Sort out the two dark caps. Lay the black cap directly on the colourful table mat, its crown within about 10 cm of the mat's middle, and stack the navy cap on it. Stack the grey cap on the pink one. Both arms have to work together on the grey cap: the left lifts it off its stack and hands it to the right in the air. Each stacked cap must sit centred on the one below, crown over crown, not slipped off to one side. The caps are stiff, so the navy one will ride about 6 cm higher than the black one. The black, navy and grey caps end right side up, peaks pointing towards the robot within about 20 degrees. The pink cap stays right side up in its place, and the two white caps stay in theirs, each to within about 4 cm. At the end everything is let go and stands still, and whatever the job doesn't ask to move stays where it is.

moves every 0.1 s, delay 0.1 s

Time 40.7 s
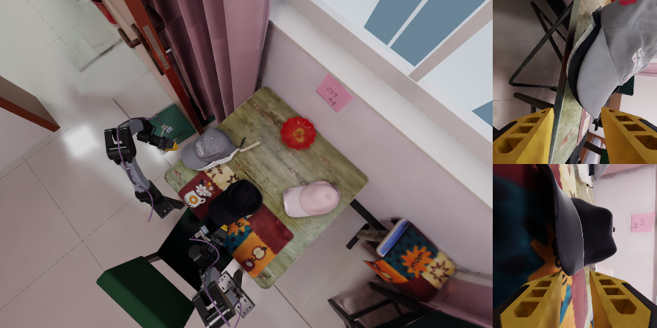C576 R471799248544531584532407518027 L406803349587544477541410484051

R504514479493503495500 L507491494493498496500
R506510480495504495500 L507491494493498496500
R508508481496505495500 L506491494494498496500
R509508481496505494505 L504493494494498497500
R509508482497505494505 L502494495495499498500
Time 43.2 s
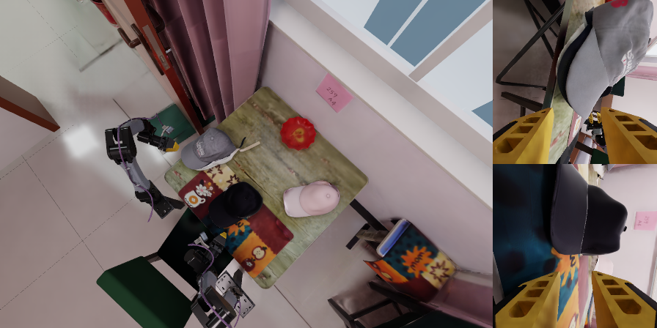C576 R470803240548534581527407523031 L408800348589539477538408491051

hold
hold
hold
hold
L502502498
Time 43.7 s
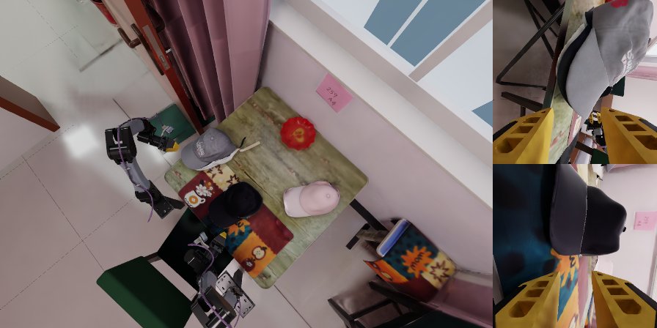C576 R470802240548534581527407523031 L408800348589539477538408491051

L505502496
L508502495
L510503494
L510503493
L508501495
L507499497
L506497499
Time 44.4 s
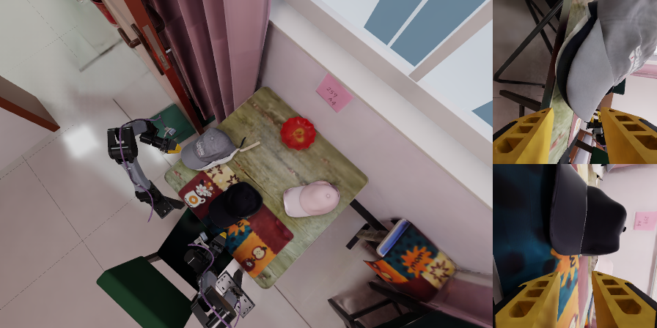C576 R470802240548534581527407523031 L411802345588539474538408491051

L506496499502498499500
L505495500503498499500
L504494500503498499500
L504494501503498499500
L504493501503498499500
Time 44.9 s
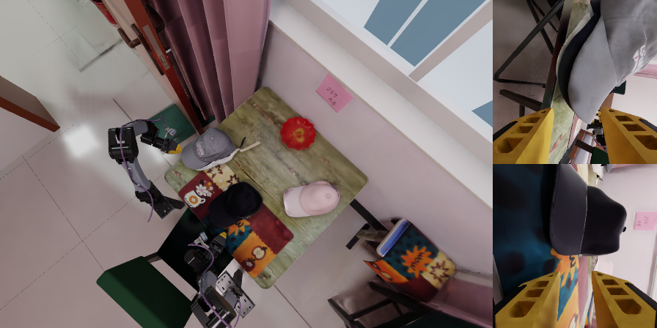C576 R470802240548534581527407523031 L411803345588540474539408491051

L503493501503498499500
L502495502
L501497502
hold
hold
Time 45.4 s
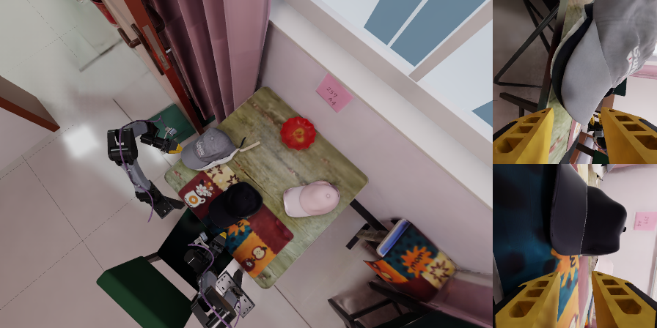C576 R470803240548534581527407523031 L412801345589540476538408490051

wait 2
L502500499
L505500498
L507500498
L508500498
L507500500
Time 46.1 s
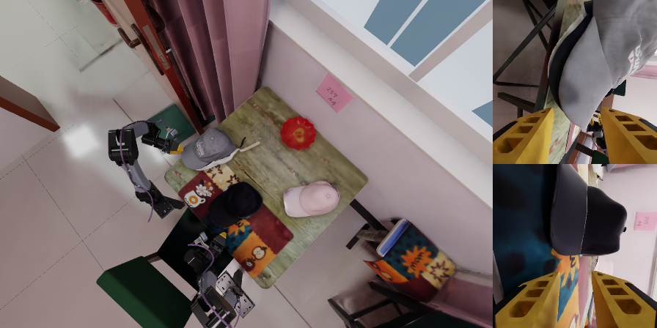C576 R470803240547534581527407523031 L414801344589539476538408490051

L505500501
L504500501
L502499502
hold
hold
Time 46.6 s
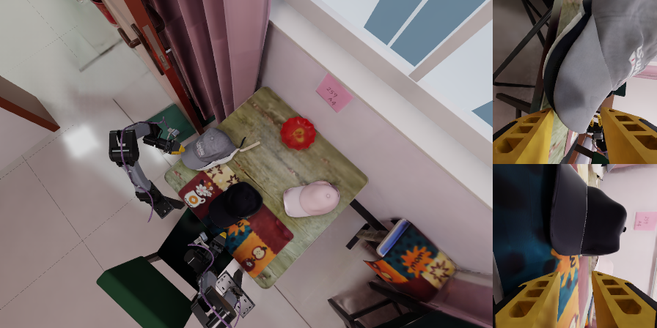C576 R470803240547534581528407523031 L415801344589540476538408490050

hold
L502498501
L504496500500500499500
L507493499500500498500
L509492498499500497500
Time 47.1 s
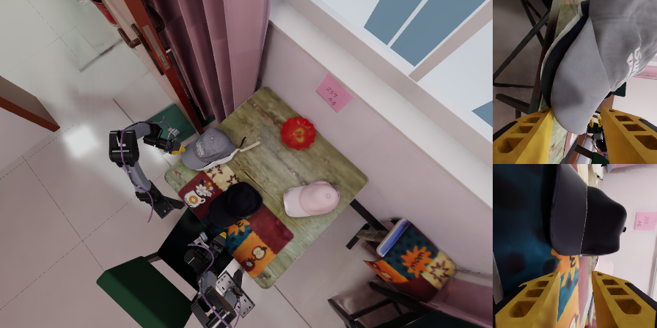C576 R470802240547534581528407523031 L416800344589540476538408490050

L510490498499500496500
L510490498498499495500
L507492498498499496500
L504495499498499497500
L502496499
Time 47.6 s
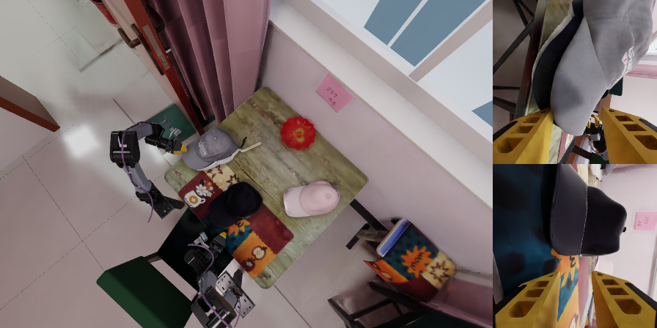C576 R470802240547534581528407523031 L419798344590536476535407490050

L502497499
L502497499
L501498499
L501498498
L500498498
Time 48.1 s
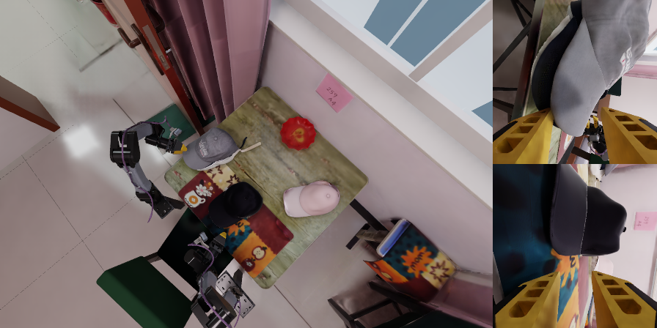C576 R470802240547534581528407523031 L420798344590535476534406490050

L500499498
L500499498
hold
hold
hold
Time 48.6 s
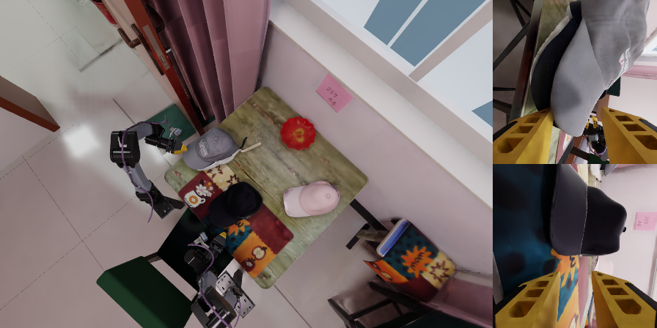C576 R470802240547534581528407523031 L420797344591535476534406491050

hold
hold
hold
R499485499499498498500 L502496501
R499470499498497496500 L504492502501500501500
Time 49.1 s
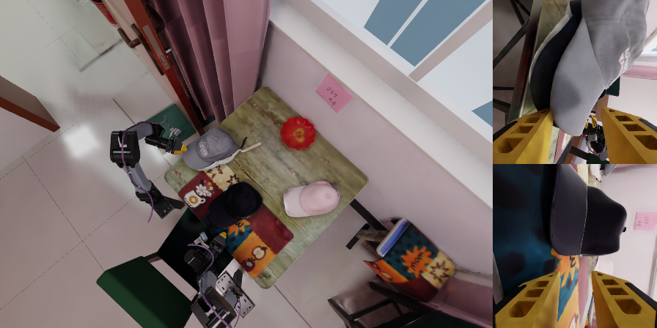C576 R470802240547534581528407523031 L420797343591534476534406492050

R499473499498497495500 L504492502
R500471500496496492500 L505487504501500502492
R501470500493495488500 L506485506500499502492
R501463502494494489500 L507483507500499503500
R505458506496494490500 L508479508501499503491
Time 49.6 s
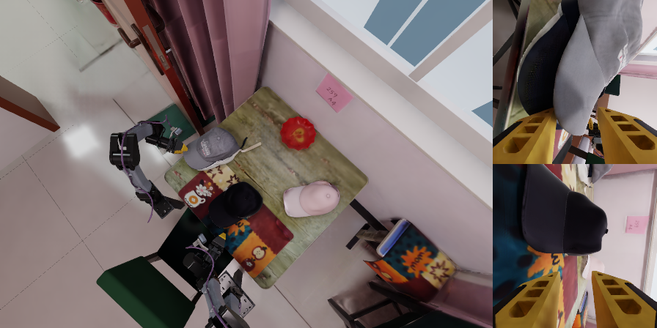C576 R470790239545532584524406523031 L422793343590536475535407491043

R510460508496494490500 L508477510502499503491
R513463509496494489500 L508477511502499503500
R515457514498493490500 L510472510501499503492
R517452518499491491500 L512468508501499504492
R518452520501491492507 L515463506501499504490
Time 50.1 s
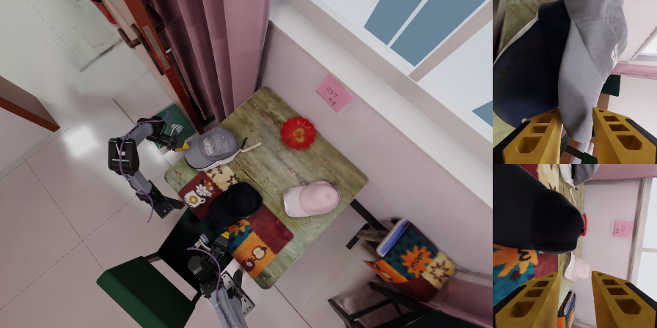C576 R477775241544528585517404523031 L426785343589538475537408490029

R514454520502490494507 L516461506502499505494
R508461520502489495507 L518461505501498505490
R505463519503490496500 L520462504501498505493
R499471515503491498500 L522463502501498506491
R494477512504492499500 L524463503502497506495
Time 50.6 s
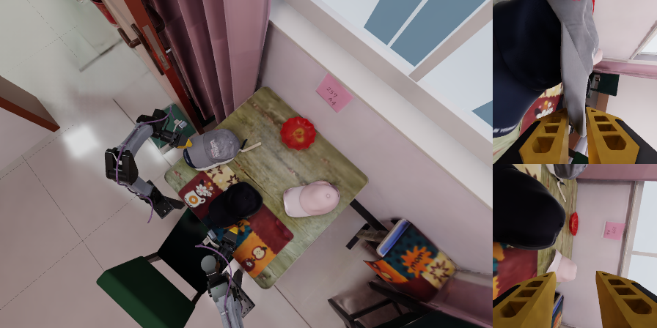C576 R486763246542526587510404525041 L434770341587541473540409490013

R492482509504494500500 L516474507503497505500
R494483508504496501500 L518476509505496505500
R495482507505497501500 L522476510506496505500
R496482507505497501500 L521478510507497504500
R497484506505498501500 L524473510508497502500
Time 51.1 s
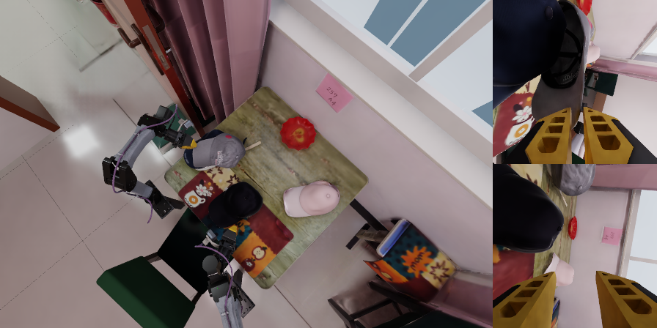C576 R485762247538526589507404526041 L442759336585544470544411493009

R498488504504499502500 L526470511508495500500
R499493503 L521476513509496499500
R499497502 L520473513508495493492
R500500501 L519471514506494487492
L522468511504495479500
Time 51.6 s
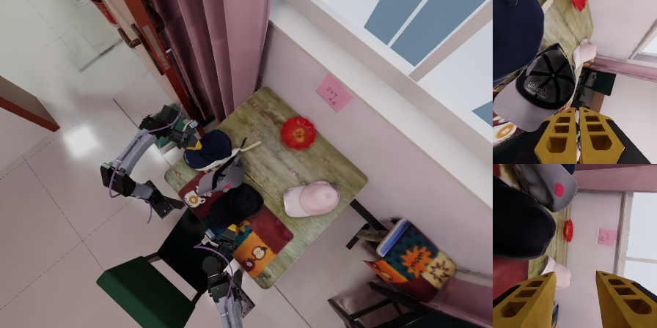C576 R484758249536523590508403522041 L449752334585544470545411495000

R500502500 L523466506502497474500
R500502500 L523464506501498471500
L523460509502498470500
L519461511505498474500
L517459509506498475500
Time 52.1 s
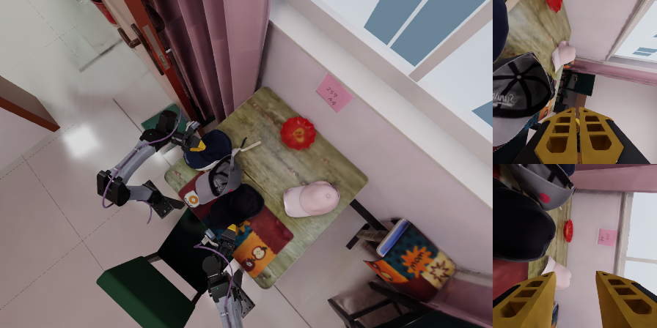C576 R484758249536523590508403522041 L454747331593522472525403506000

L515458507507498475500
L513458505508498476500
L511458503508498477500
L508462503509498481500
L507464503509498482500
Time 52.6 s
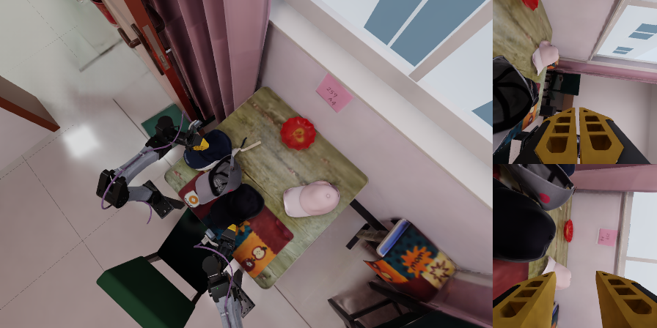C576 R484758249536523590508403522041 L459742331596505472508401511000

L507469504508497483500
L507474506507496484500
L507479507505496485500
L505481508505495487500
L504483509506494489500
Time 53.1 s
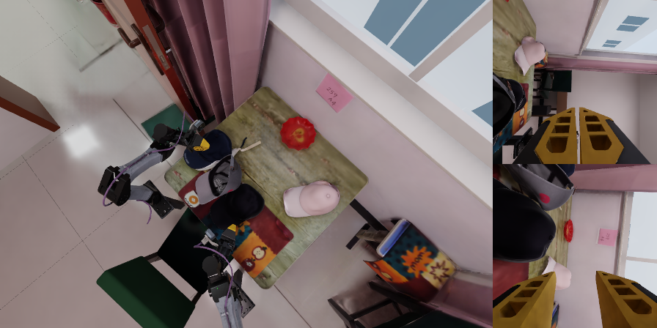C576 R484758249536523590509403522041 L460736329595494469497401510000

L503485510506493490500
L503488512505493491500
L503490513505492492500
L503491513504492493500
L502491511504493493500
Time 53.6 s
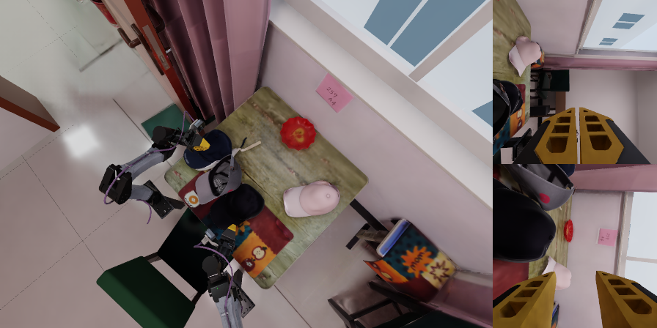C576 R484758249536523590509403522041 L461734329595491469494401509000

L501491508505494494500
L500492505505496495500
L499493502504498496500
L499495501504499497500
L499497500
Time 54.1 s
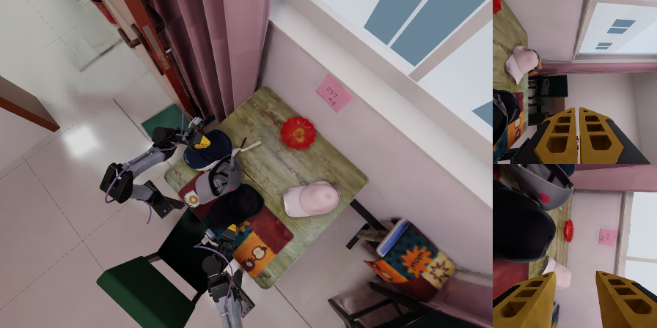C576 R484758249536523590509403522041 L461733332596488474489401506000

hold
hold
hold
hold
R514497497500499499500 L499504496504500503514
R528492495500497499500 L498507491509499506509
